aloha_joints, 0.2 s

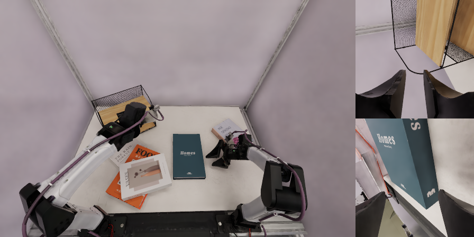R joints -10 92 48 -30 -53 19, 282 -213 75, 30 75 -59, -21 -55 -81, 74. L joints -32 85 84 -34 -42 56, 391 222 308, 86 24 -46, -39 -28 -88, 28. Camera -68 1 836, 64 -4 -77, -2 -100 3
[-0.566, 1.476, 1.462, -0.588, -0.726, 0.977, 0.31, -0.176, 1.607, 0.831, -0.525, -0.918, 0.336, 0.85]

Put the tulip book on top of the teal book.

[-0.566, 1.476, 1.462, -0.588, -0.726, 0.977, 0.31, -0.295, 1.528, 0.787, -0.599, -0.866, 0.287, 0.69]
